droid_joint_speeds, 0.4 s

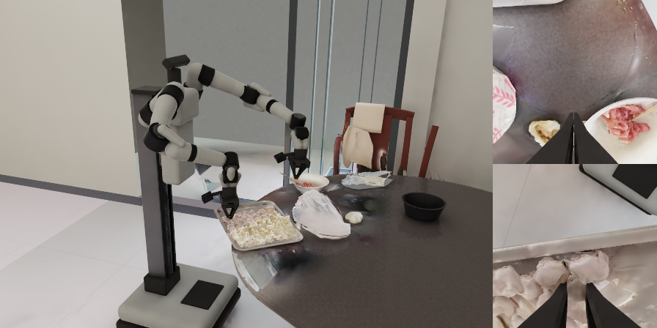R joints -39 61 -60 -114 -88 -65 -34, 312 -200 20, -1 0 -100, -48 88 0, 15. L joints -65 16 -63 -55 -20 -26 -81, 518 65 122, -12 3 -99, -56 82 9, 0. Camera 906 -1659 820, -32 88 -34, 94 34 0

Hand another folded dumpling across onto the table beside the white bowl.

[-0.08, 0.04, -0.02, -0.06, 0.12, -0.02, -0.06, 0.85, 0.02, 0.13, 0.02, -0.08, 0.31, 0.09, 0.02, 0.61]
